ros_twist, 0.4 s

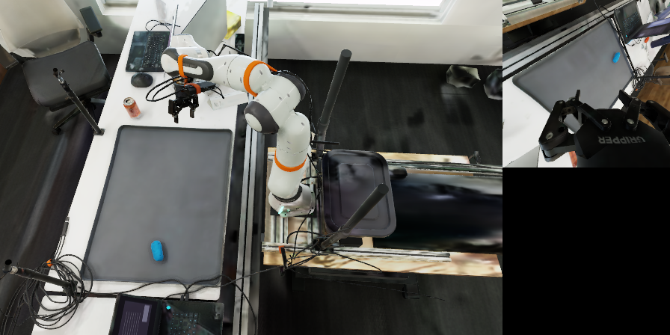R -452 211 322, -4 -55 -83, -56 -68 47, 88. Camera -118 -581 1463, -3 46 -89, 100 6 0

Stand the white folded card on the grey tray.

twist: {linear: {x: 0.104, y: 0.383, z: -0.172}, angular: {x: -0.02, y: 0.24, z: -0.61}}
gripper: {position: 0.088}
